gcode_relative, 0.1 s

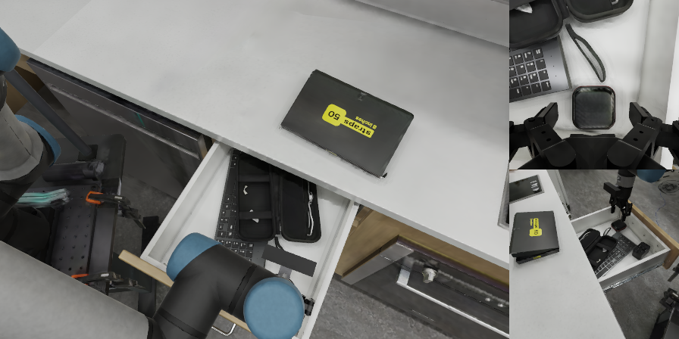R 583 -164 -70, 9 19 -98, 90 -43 0, 84. Camera 531 -243 653, 4 45 -89, 100 -8 0

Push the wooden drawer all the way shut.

G91 G1 X-1.0 Y-0.1 Z4.1 A0.0 B0.0 C0.0 S83.4
